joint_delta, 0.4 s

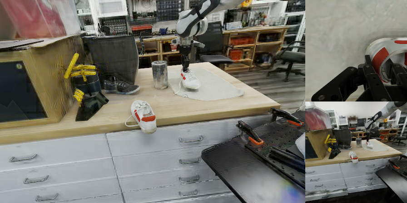R joints -17 53 21 -74 -20 123 -63, 746 -26 68, 0 -1 -100, -93 36 -1, 24. Camera -101 562 388, 82 -33 -47, -41 -91 -7

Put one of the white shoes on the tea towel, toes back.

R499525502545504476477476
